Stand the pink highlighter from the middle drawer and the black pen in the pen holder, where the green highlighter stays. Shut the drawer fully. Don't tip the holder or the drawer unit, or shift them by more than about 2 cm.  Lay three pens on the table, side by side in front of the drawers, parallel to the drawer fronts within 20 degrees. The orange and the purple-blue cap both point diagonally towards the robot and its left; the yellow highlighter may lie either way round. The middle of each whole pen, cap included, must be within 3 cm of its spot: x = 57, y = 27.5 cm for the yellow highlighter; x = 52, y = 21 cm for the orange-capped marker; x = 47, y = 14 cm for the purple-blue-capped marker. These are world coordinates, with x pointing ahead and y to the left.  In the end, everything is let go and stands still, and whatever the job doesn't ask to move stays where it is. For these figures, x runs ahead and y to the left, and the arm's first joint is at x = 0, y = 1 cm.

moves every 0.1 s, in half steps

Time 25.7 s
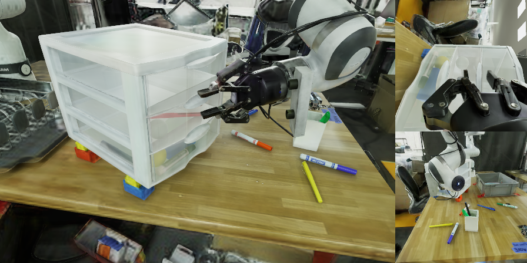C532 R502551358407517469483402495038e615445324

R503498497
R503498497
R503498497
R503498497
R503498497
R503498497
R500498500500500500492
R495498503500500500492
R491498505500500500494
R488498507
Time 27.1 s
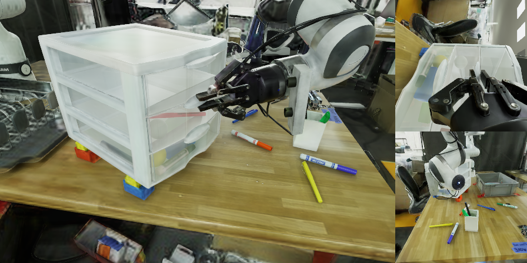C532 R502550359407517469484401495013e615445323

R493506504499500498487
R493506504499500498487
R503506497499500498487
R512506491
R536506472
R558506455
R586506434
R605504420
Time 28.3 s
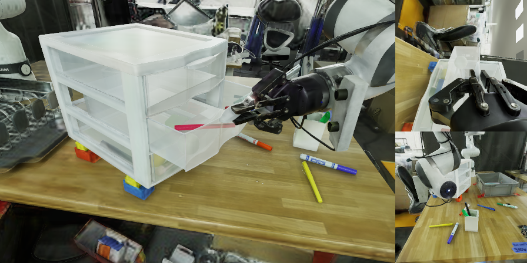C532 R520550345406516469484401496013e622437316

R619502410
R615502413
R596502427
R580502441
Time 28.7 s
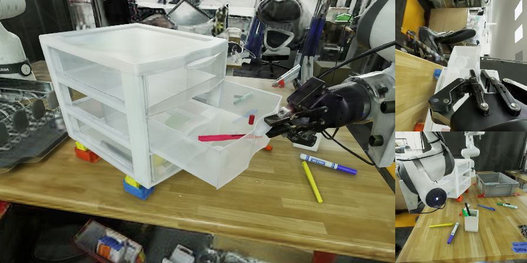C532 R532550336406516470484401496013e625432310

R557500458
R542500470
R532502479
R528502482
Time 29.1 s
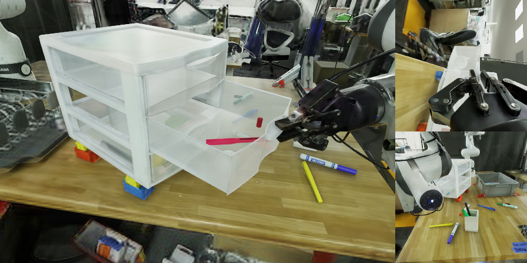C532 R534550333406517470484401496013e626431308

R526502483
R525502485
R518500489
R511500493
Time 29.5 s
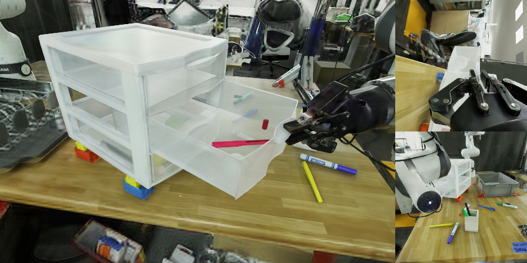C532 R538551331406517469483401496013e626430307

hold
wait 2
R497500503
R497500503
R497500503
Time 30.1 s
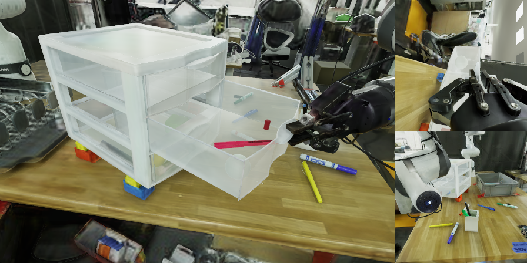C532 R538550331407518469483402495013e627430306

R497500503
R497500503
R497500503
R497500503
R496500501500500500521
R496500501500500500521
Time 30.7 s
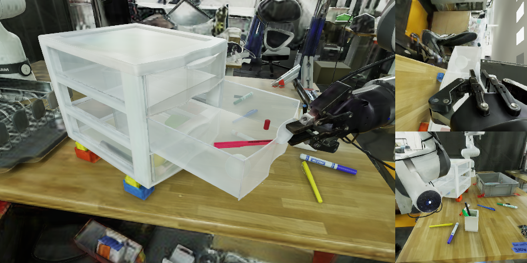C532 R538551331407519469482402494017e627430306

R498500501498500501521
R496494499495502503513
R504490491495502503505
R512490484495502503500
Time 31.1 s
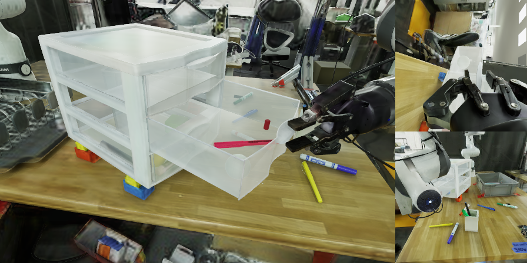C532 R539552331407520469482402493034e627429306

R528470474495502503500
R540448464495502503500
R524420475506488498500
R503402489514474492500
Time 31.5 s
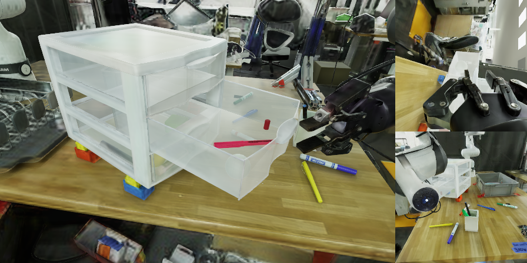C532 R542548328409521465481402489034e627427301

R478410504528456480500
R459426511536442474500
R448450514544432470500
R447470518546430469500
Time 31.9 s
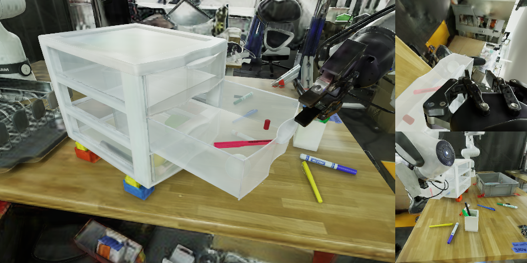C532 R540539329424539449477409465034e626423290

R446488523547432469500
R449500526547436469500
R445510527552442470500
R441520528554446471500
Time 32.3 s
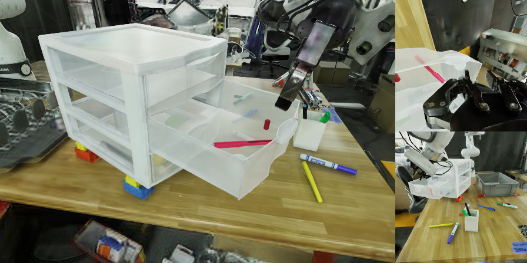C532 R532538334458573446483435426034e622423288

R434528526559452472500
R432534524561456473500
R433540526564458475500
R435548528564462475500
